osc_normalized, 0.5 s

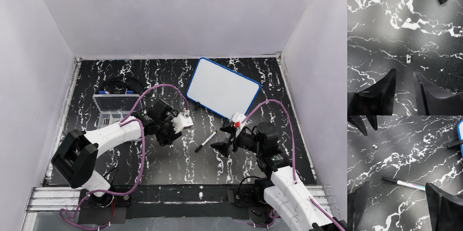R 206 -142 137, 50 82 -27, 85 -53 -2, 77. L 227 49 70, 16 -53 -83, -96 -28 0, 25. Camera -182 29 957, 51 0 -86, 0 -100 -1

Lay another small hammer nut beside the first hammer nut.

[0.000, 0.000, 0.000, 0.000, 0.000, 0.000, -0.76, 0.101, 0.263, 0.022, -0.044, 0.016, 0.500, 0.41]
